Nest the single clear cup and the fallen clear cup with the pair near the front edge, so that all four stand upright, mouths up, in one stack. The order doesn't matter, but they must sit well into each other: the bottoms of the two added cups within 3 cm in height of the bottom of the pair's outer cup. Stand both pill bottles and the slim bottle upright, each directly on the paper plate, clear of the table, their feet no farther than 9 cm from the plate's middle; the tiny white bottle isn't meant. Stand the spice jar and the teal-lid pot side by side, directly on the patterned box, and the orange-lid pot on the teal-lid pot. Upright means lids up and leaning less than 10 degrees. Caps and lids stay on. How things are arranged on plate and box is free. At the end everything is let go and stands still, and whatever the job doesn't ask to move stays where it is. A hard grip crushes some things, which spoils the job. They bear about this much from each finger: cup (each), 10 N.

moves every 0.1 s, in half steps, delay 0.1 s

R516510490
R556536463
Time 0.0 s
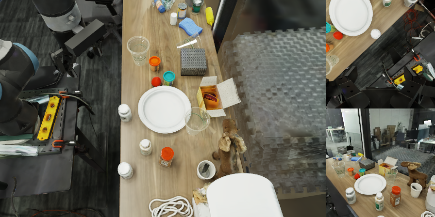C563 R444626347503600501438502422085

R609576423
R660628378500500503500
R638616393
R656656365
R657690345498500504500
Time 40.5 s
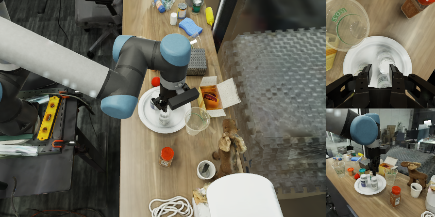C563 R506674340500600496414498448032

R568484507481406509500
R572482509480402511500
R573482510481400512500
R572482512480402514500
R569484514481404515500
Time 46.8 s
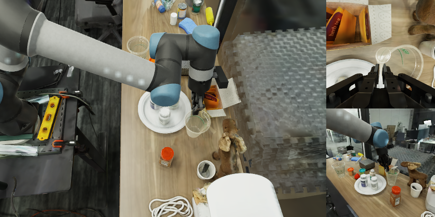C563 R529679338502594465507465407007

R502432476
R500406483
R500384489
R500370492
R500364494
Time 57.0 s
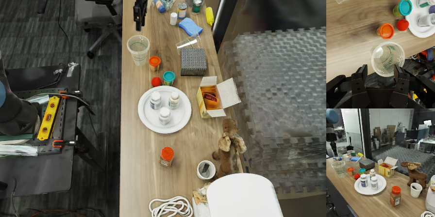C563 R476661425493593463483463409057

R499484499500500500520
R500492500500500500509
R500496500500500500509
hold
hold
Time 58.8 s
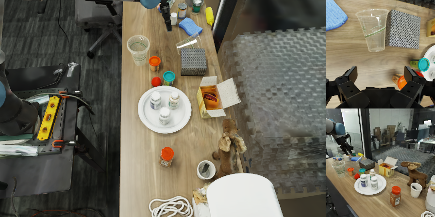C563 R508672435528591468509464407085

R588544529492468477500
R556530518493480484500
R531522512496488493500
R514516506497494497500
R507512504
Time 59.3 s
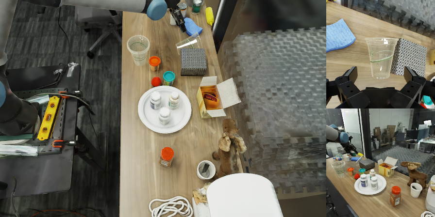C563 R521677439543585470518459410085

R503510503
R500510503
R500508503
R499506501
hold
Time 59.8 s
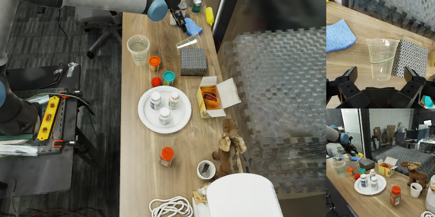C563 R522678439543585470519459411085

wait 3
R521530491502510496500
R559586472502530490500
R576616461503540486500
R569602462502536487500
R550574472502526490500
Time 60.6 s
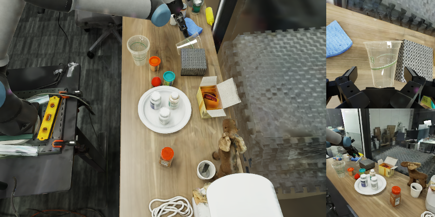C563 R526686438543584467510459409085

R529542481500516494500
R517520489500508497500
R510510493
R506504494
R504502496
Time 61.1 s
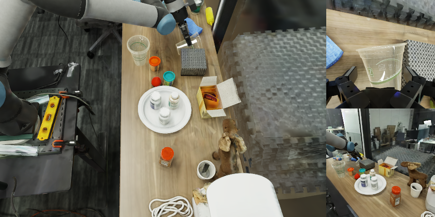C563 R531693435543583463502459409085

R503500497
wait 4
R500500500
R500502500
R501504499
R501504499
R503506497
R503508497
R503510497
R503510497
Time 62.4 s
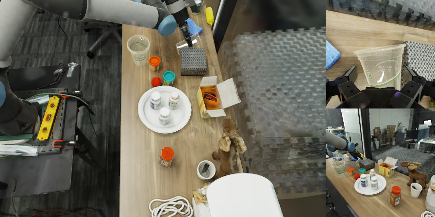C563 R532694434543583463501459409085

R503510497
R503510497
R503510497
R503510497
R504508496
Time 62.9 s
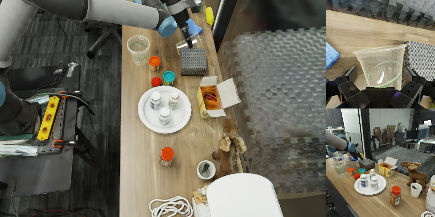C563 R532695434543583463501459409085

R504508496
R504508496
R503508497
R503508497
R503510497
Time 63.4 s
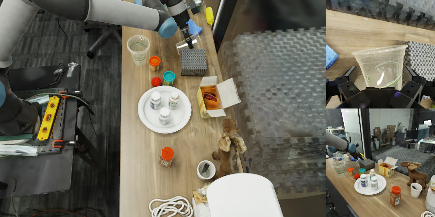C563 R533696433543583463501459409085

R503510497
R503510497
R503510497
R503508497
R501506499
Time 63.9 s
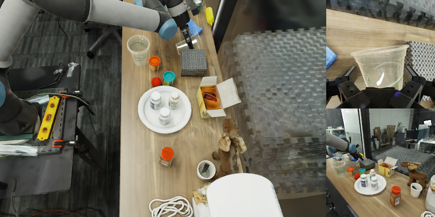C563 R533697433542583463501459409085

R501504499
hold
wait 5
R509500497494488506500
R520502495488476508500
R531500498487474510500
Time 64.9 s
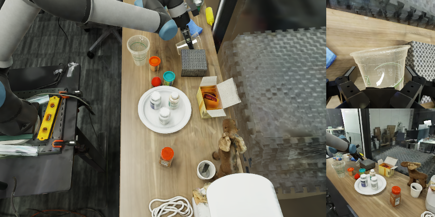C563 R534697433542583463502458409085

R540496501488478508500
R535496502493484507500
R532488505496492504500
R530482505
R530476508
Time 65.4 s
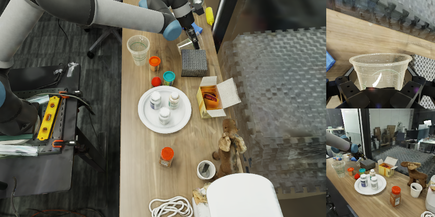C563 R539697433543583464513454412085

R530470508
R530466508
R530464508
R527458508
R525452506
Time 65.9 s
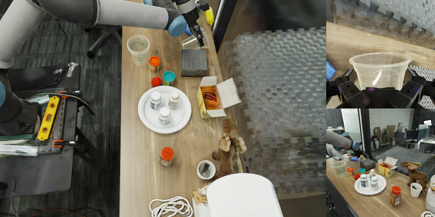C563 R543692434543583463514454412085

R518434505
R514416503
R508382503
R504348502
R503370500
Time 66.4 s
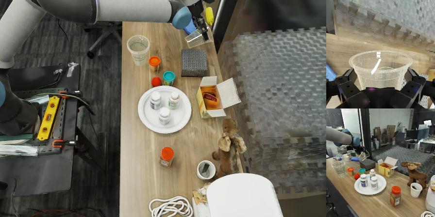C563 R546683435542583463514454412085

R500402500
R500438500
R500462500
R500476500
R500482500
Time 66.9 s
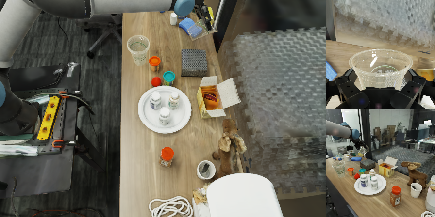C563 R547670435542583463514454412085

R500486500
R500492500
hold
hold
hold
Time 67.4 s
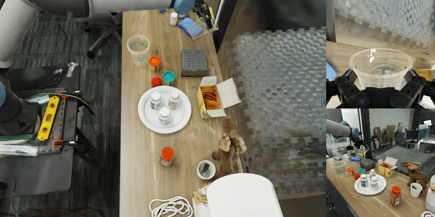C563 R547668435543583463514454412085

hold
hold
hold
hold
hold
hold
R499504499
R499504499
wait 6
R499500501
R494504500500504497500
R486508500500510494500
R477514499500520492500
R466518499500528489500
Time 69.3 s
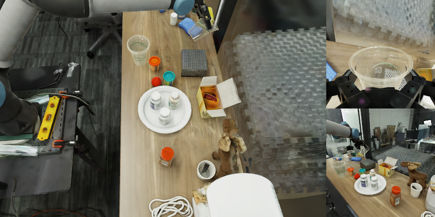C563 R546669434543582463512454412085

R458520499499534484500
R448522500498542480500
R441524499498546474500
R432526498498550469500
R428526497498552466500
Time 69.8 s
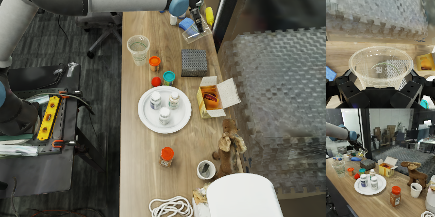C563 R540673433541579454492453412085

R424524498498554460500
R421522498497554456500
R419518497497554450500
R419516497497552448500
R419512497497548445500
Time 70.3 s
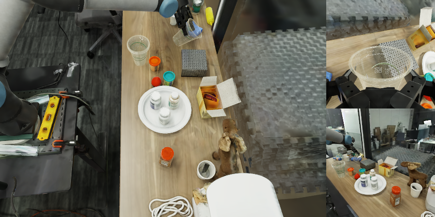C563 R529678432542569441458457420085

R421510498497544442500
R424506501499540441500
R428502502499534441500
R432500504500530442500
R438498504501526443500
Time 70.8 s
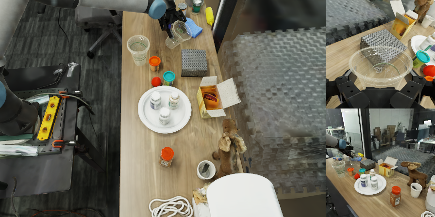C563 R517681432545555430430473434085

R443496504503520448500
R450494506503516453500
R457494505502512459500
R466492505502510468500
R474492505502506476500
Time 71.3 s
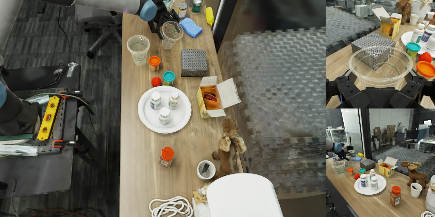C563 R510681432549544425420491441085

R483492505502504484500
R490492504500502492500
R496494504
R496494504
R498494504
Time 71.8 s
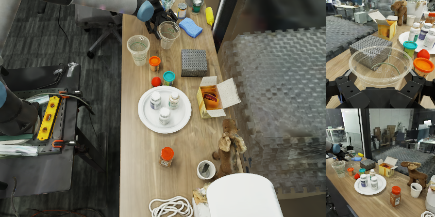C563 R507681432551540424417499444085

R498494504
R500494503
R500496503
hold
hold
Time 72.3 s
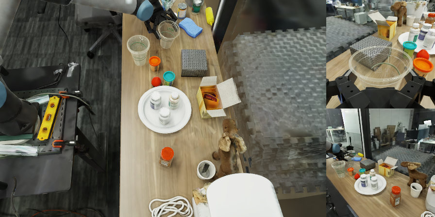C563 R507680432551540424417499444085

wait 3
R501510499
R501520499
R496526507
R488532514
R488530514
R484530521
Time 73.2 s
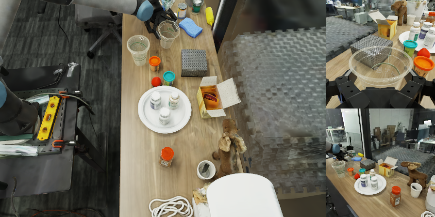C563 R506682433552540424417500444085

R481532524
R484526521
R482530522
R480530525
R484528521
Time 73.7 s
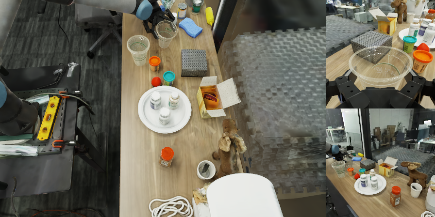C563 R504684437552540424417500444085

R481518524
R481508526
R477500531
R480498528
R478496529
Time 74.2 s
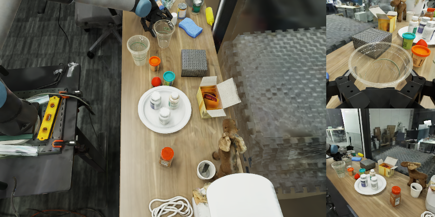C563 R501685440552540424417500444085

R477494531
R475492532
R478494526
R484464521
R490434512
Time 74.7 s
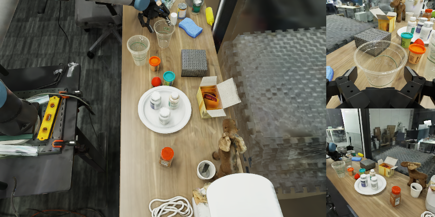C563 R498683445552540424417500444085

R493404507
R497384503
R497372500500500500460
R497366500500500500460
R497398500500500500460
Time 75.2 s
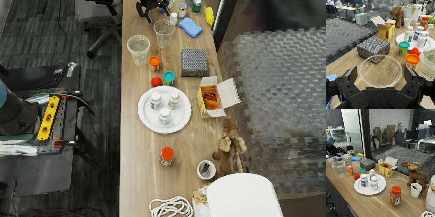C563 R497669446552540424417500444085

R499430499
R500460500500500500461
R500480500500500500477
R500492500500500500487
R500496500500500500487
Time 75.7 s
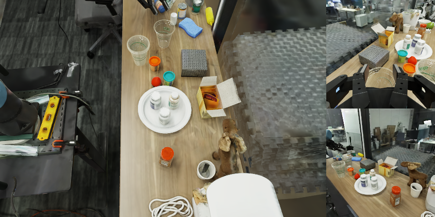C563 R497659446552540424417500444039

hold
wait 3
R499504499501500501500
R500506497500500508500
R500512494501498518500
R500518489501498530500
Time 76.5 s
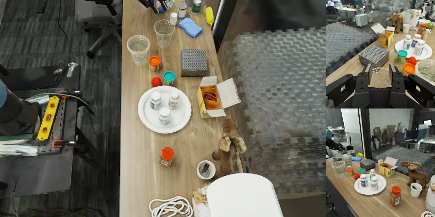C563 R497658446551540424417499444032

R503524486502496542500
R503528483503494552500
R505530485507490562500
R505534487510486571500
R504534490514480575500
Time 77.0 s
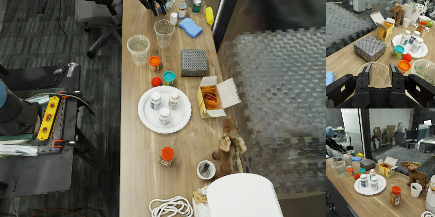C563 R497662445543552426421481441032

R506534497518474580500
R506530503522468581500
R507526510526462583500
R508522517531458579500
R509516521534452576500
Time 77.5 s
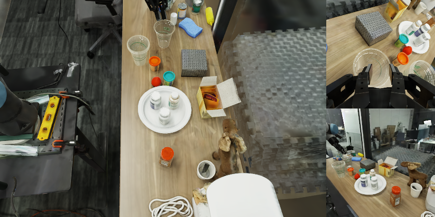C563 R498667444526573436443458429032

R512510527536450570500
R513504531538448563500
R515498533538448555500
R515494533538450546500
R515490530536454538500
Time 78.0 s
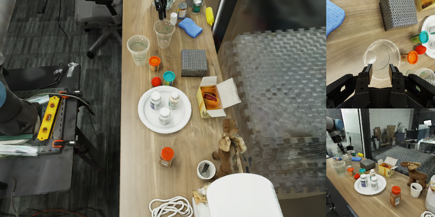C563 R499669449510589456480458411032

R513488529532460530500
R514488523526466522500
R511490517519476515500
R507494510512484510500
R507496504508492506500
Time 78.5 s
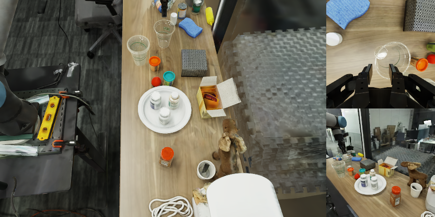C563 R500667453503596472504471404032

R504498502506496503500
hold
hold
hold
hold
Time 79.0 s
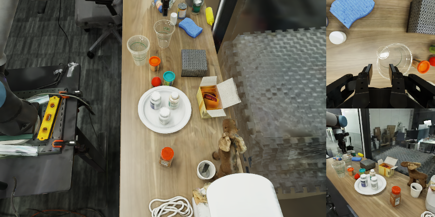C563 R501667453502597475507475404032

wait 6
R499526499
R496572493
R493596490
R495586491
R496564493
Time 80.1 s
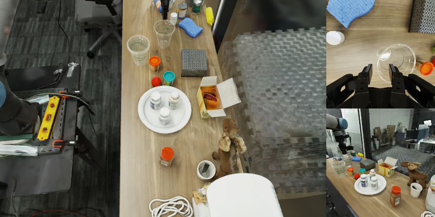C563 R500672453502597475507475403032

R497540494
R500524497
R500516497
R501512499
R501506499
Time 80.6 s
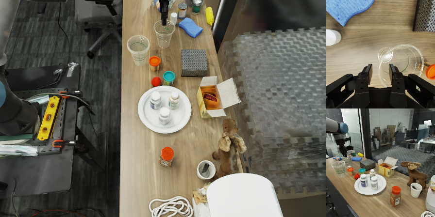C563 R500678452502597475507475403032

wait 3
R500496500
R499496501
R500496503
R501496501
R501496501
hold
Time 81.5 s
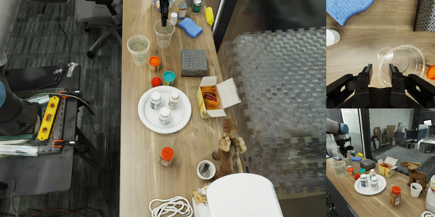C563 R500679452502597475507475404032

hold
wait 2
R499500501500500500475
R499500501500500500475
R499500501500500500475
hold
